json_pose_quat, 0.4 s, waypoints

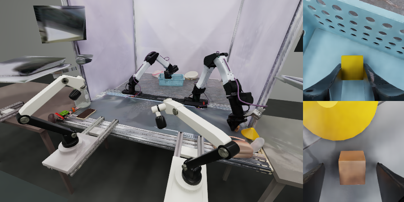R -327 -547 18, -26 -42 -87, -86 52 1, 68. L 457 52 22, 73 45 -52, 52 -86 -2, 24. Camera -1119 -234 550, 85 25 -46, 29 -96 0
{"right": {"position": [-0.327, -0.547, 0.018], "rotation": [0.222, 0.477, -0.842, 0.121], "gripper": 0.068}, "left": {"position": [0.457, 0.052, 0.022], "rotation": [0.138, -0.840, -0.229, -0.473], "gripper": 0.024}}

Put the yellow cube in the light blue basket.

{"right": {"rotation": [0.220, 0.477, -0.842, 0.121], "gripper": 0.000}, "left": {"position": [0.457, 0.052, 0.023], "rotation": [0.139, -0.838, -0.229, -0.476], "gripper": 0.040}}
